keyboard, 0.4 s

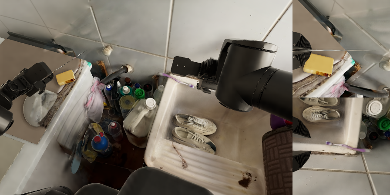R 198 577 362, 5 90 43, 22 -43 87, 24. L -409 650 437, 8 67 74, 54 60 -60, 3. Camera 751, 0 89 45, 100 0 0

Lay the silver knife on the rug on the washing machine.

R> a8 f32 w17 i3 e3 j1 x1 L> a58 f4 w4 k3 q9 l2 x3
